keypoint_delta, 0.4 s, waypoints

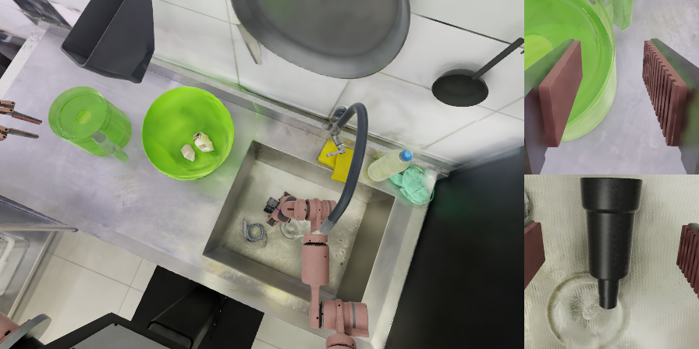R 50 1069 100, -14 98 10, 54 -1 84, 64. L -585 697 270, 61 79 -4, -5 -1 -100, 31. Camera 1175, 0 98 21, 100 0 0

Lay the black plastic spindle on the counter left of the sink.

R503516498498500496502501504 L500500500499500496500500505
